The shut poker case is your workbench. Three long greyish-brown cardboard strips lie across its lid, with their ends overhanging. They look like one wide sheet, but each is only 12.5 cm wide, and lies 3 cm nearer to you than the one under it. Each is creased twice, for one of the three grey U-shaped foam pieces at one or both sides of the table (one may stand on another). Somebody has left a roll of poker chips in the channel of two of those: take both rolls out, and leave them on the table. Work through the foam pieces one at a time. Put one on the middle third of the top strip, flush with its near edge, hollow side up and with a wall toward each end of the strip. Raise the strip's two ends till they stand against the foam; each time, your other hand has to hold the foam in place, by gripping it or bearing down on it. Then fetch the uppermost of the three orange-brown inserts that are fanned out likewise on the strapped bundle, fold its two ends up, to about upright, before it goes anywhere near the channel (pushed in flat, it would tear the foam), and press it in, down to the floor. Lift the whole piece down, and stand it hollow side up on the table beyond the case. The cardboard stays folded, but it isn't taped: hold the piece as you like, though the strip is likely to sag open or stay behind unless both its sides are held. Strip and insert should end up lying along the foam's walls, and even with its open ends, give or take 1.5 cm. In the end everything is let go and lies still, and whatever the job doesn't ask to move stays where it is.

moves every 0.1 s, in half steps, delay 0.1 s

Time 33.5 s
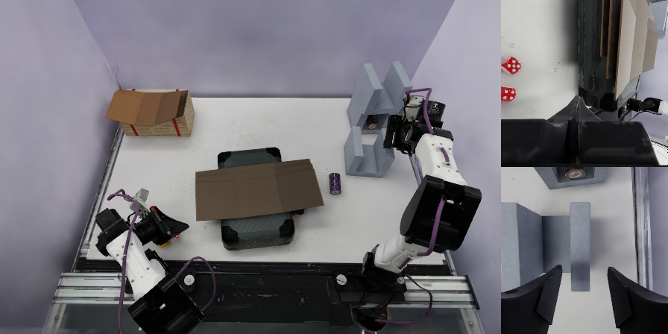C558 R614701400509572569599501487058 L450718339559548564559419507000

hold
hold
hold
hold
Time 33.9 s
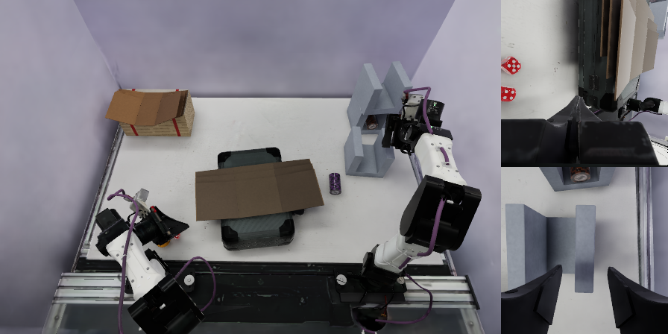C558 R613701400507571570599501488058 L450718339559548564559419507000

R503518517504500498500
R505536535510500495500
R501558540508498497500
R498584534
R495590511494500503489
R496582499492500503489
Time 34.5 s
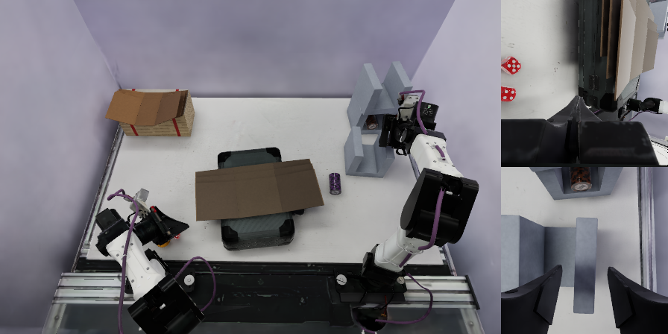C558 R613709405507569572599501490056 L450718339559548564559419507000

R497552494494502500491
R497534494
R497526494
R498524493
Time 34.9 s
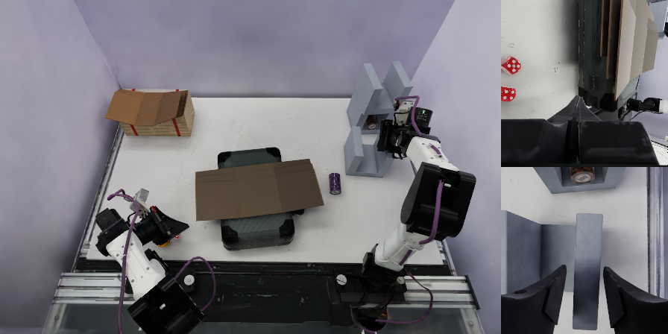C558 R613713406506570571600501490047 L450718339559548564559419507000

R500526492
R498524490
R500516494
R503508497
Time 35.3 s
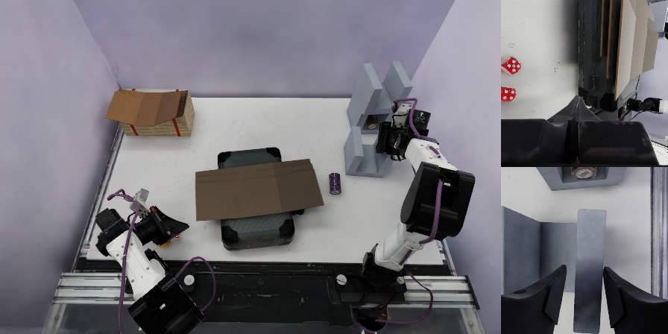C558 R612715405506571570600501490047 L450718339559548564559419507000

R503504500
hold
hold
hold
